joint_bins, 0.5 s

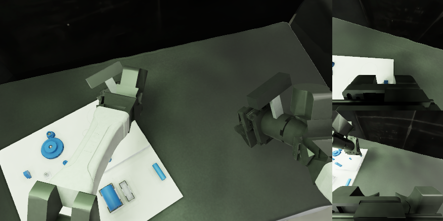R joints -13 73 49 -21 -25 -23, 331 -268 134, 72 27 -64, 35 -94 0, 48. L joints -30 138 115 -38 -29 -41, 504 22 28, 60 21 -77, 32 -95 0, 10. Camera 140 -7 754, 41 -12 -90, -29 -96 0

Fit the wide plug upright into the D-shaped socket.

128 128 128 128 128 128 164 128 121 126 128 128 128 0
